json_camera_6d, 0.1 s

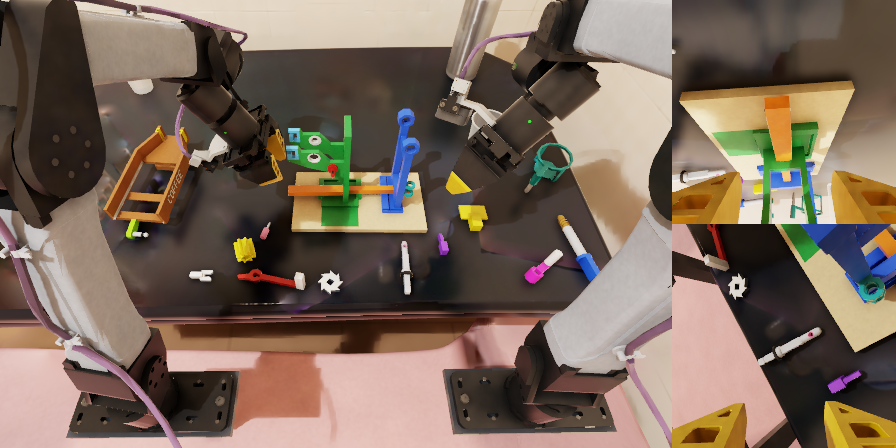R 175 -61 521, -59 60 54, 45 -31 84, 36. L -103 -101 627, 49 47 74, 3 -85 52, 41. Camera 547, 0 -57 -82
{"right": {"position": [0.175, -0.061, 0.521], "rotation": [-0.668, -0.738, 0.089, 0.450, -0.307, 0.839], "gripper": 0.036}, "left": {"position": [-0.103, -0.101, 0.627], "rotation": [-0.872, 0.231, 0.431, 0.033, -0.852, 0.523], "gripper": 0.041}}

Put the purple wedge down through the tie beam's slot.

{"right": {"position": [0.197, -0.046, 0.511], "rotation": [-0.496, -0.765, 0.412, 0.810, -0.237, 0.536], "gripper": 0.035}, "left": {"position": [-0.126, -0.120, 0.585], "rotation": [-0.750, -0.031, 0.661, 0.254, -0.936, 0.245], "gripper": 0.042}}
